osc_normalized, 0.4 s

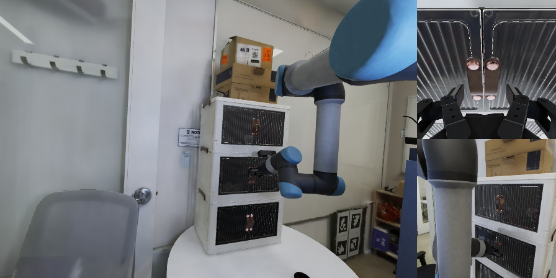R 683 -100 423, 86 -4 -50, -5 -100 0, 60. Camera -68 461 628, 94 -35 -3, -35 -94 6

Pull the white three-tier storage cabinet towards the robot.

[-0.013, 0.013, 0.009, 0.000, 0.000, 0.000, 1.00]
